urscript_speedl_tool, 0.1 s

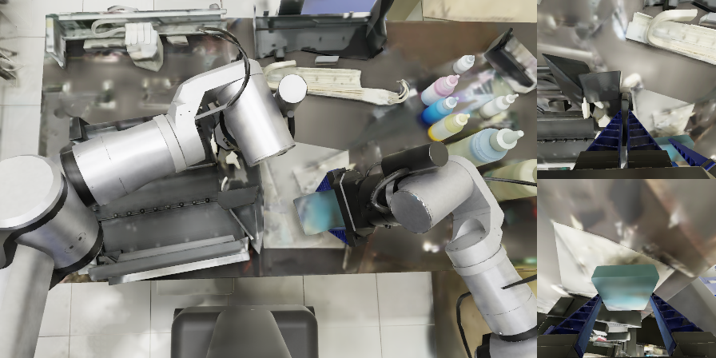R 176 799 64, -29 96 2, 30 11 -95, 81. L 20 755 197, 2 98 18, 98 -5 17, 9. Camera 846, 7 99 15, 100 -7 0

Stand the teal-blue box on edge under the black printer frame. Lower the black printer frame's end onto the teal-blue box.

speedl(in_tool([-0.001, -0.041, -0.069, 0.27, 0.23, -0.59]), a=5) # right
rq_move(102) # right
speedl(in_tool([0.015, -0.024, -0.100, -0.26, 0.03, -0.08]), a=5) # left
rq_move(255) # left
